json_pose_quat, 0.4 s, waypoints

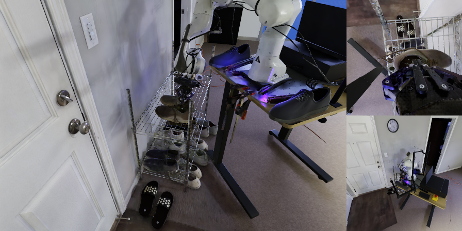R 369 -232 -183, 25 13 -96, 71 -70 9, 5. Camera 827 752 570, -29 -73 -62, -93 37 0
{"arm": {"position": [0.369, -0.232, -0.183], "rotation": [0.010, -0.911, -0.389, -0.140], "gripper": 0.005}}

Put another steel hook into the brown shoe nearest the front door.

{"arm": {"position": [0.370, -0.235, -0.209], "rotation": [0.005, -0.911, -0.388, -0.137], "gripper": 0.000}}
